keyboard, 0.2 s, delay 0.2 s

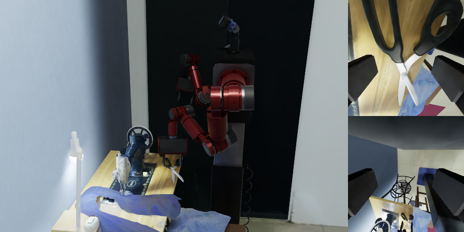R 72 718 2272, -22 97 4, 97 22 -10, 78. L -8 895 1735, -1 100 4, 99 1 15, 78. Camera 932, 0 34 94, 100 0 0

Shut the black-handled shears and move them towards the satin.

L> f7 s1 x1
